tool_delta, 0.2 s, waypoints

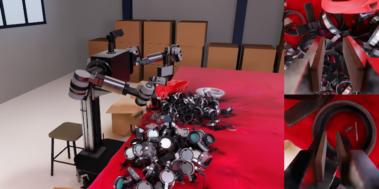R 105 811 1934, 13 91 39, 11 38 -92, 9. L 191 648 2013, 0 100 0, 77 0 64, 17. Camera 856, 0 34 94, 100 0 0

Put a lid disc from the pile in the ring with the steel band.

R497497488500500500501 L500500500500500500501
